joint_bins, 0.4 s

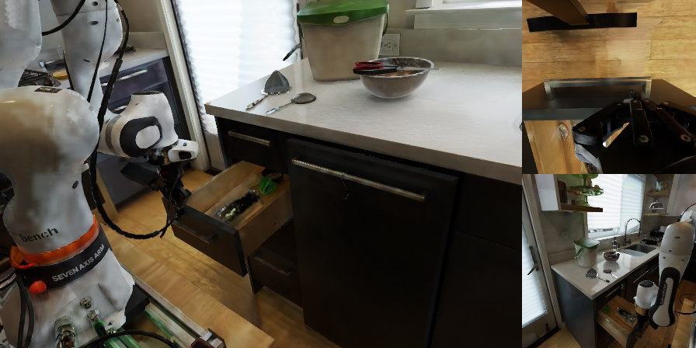R joints 34 27 1 -154 24 180 12, 312 186 -202, -4 0 -100, 1 100 0, 0. Camera -87 -564 360, 61 61 -51, 65 -75 -13

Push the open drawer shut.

130 143 120 143 126 154 126 0
